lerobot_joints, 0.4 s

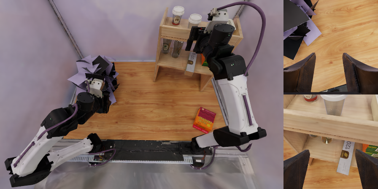R joints 17 86 117 -41 18 5, 401 -233 481, 99 -2 -17, -3 -100 -2, 81. L joints -46 43 68 -60 -26 -18, 180 212 294, 83 -23 -52, -26 -97 1, 47. Camera -114 13 855, 51 2 -86, 2 -100 -1
{"right_j1.pos": 17.4, "right_j2.pos": 85.7, "right_j3.pos": 116.9, "right_j4.pos": -41.1, "right_j5.pos": 18.0, "right_j6.pos": 5.0, "right_grip.pos": 90, "left_j1.pos": -46.5, "left_j2.pos": 42.8, "left_j3.pos": 68.0, "left_j4.pos": -59.7, "left_j5.pos": -26.3, "left_j6.pos": -17.6, "left_grip.pos": 52}

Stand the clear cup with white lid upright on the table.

{"right_j1.pos": 12.2, "right_j2.pos": 98.9, "right_j3.pos": 138.9, "right_j4.pos": -45.8, "right_j5.pos": 10.6, "right_j6.pos": 1.5, "right_grip.pos": 91, "left_j1.pos": -46.5, "left_j2.pos": 42.8, "left_j3.pos": 68.0, "left_j4.pos": -59.7, "left_j5.pos": -26.3, "left_j6.pos": -17.6, "left_grip.pos": 52}
